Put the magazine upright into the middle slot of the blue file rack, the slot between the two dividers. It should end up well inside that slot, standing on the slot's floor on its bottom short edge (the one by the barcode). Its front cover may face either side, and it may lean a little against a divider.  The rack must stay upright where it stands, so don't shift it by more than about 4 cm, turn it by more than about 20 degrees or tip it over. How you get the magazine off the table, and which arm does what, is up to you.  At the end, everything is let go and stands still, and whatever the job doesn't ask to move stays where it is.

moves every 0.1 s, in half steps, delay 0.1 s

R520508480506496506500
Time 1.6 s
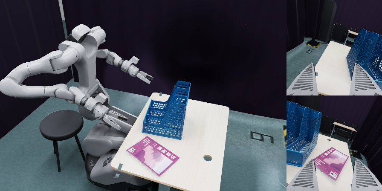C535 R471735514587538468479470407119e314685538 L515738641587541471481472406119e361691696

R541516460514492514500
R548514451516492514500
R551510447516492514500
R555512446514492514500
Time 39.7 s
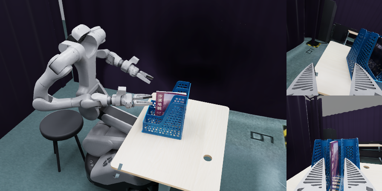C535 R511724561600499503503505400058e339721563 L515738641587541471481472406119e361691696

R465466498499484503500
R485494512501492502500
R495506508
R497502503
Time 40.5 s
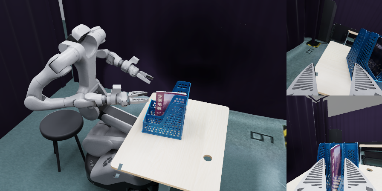C535 R505717560599500512512505401058e334717557 L515738641587541471481472406119e361691696

hold
hold
hold
hold
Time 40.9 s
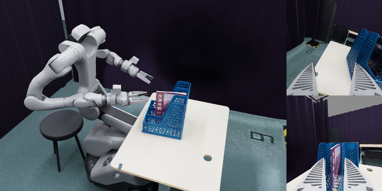C535 R505718560599500512512505401058e333717557 L515738641587541471481472406119e361691696

hold
hold
hold
hold
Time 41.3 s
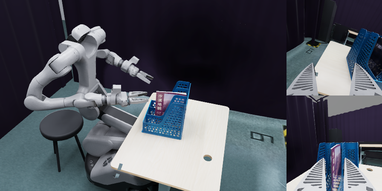C535 R505718560599500512512505401058e333717557 L515738641587541471481472406119e361691696

done
